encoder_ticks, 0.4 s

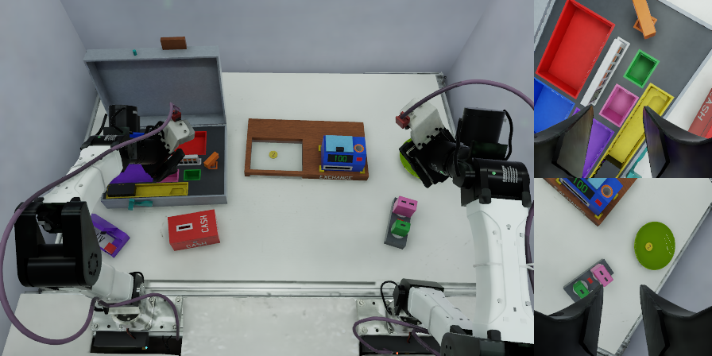R joints -6 58 70 -58 -16 -44, 263 -309 296, 69 20 -69, 57 -75 35, 36. L joints 1 85 56 -29 29 52, 351 257 137, 48 -47 -75, -81 -56 -17, 50. Camera -166 6 976, 49 0 -87, 1 -100 0
1984,2703,2850,1390,1870,1546,36,2063,3013,2685,1721,2376,2640,50

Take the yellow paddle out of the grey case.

1984,2703,2850,1390,1870,1546,37,2068,3096,2804,1477,2225,2854,50
